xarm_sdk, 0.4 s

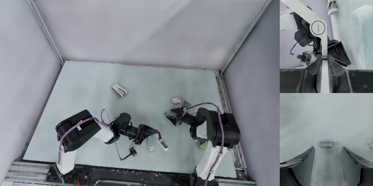R 372 -195 35, 51 84 -17, 86 -52 0, 49. L 225 -101 95, -19 -96 -20, 17 17 -97, 8. Camera -84 -28 938, 54 2 -84, 7 -100 2
right.set_servo_cartesian([371.6, -195.4, 35.4, 178.3, -80.3, 60.5])
right.set_gripper_position(477)
left.set_servo_cartesian([224.8, -101.0, 95.3, -101.6, 7.8, 167.4])
left.set_gripper_position(79)

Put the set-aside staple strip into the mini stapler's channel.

right.set_servo_cartesian([368.9, -193.9, 34.6, 178.5, -79.9, 60.7])
right.set_gripper_position(483)
left.set_servo_cartesian([224.8, -101.0, 95.3, -101.6, 7.7, 167.4])
left.set_gripper_position(0)
